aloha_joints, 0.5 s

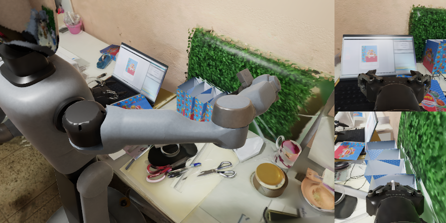R joints -149 -41 98 56 58 -1 -64, 615 -254 162, 15 64 -76, 97 -23 -1, 8. L joints 99 -81 -35 -128 -8 14 7, 415 202 134, 95 -15 -27, -16 -99 0, 103. Camera -171 -617 957, 53 46 -72, 65 -76 0
[1.728, -1.422, -0.605, -2.239, -0.140, 0.244, 0.128, 1.00, -2.599, -0.716, 1.716, 0.983, 1.005, -0.013, -1.114, 0.08]

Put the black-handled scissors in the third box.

[1.728, -1.422, -0.605, -2.239, -0.140, 0.244, 0.128, 1.00, -2.602, -0.717, 1.716, 0.983, 1.006, -0.012, -1.108, 0.24]
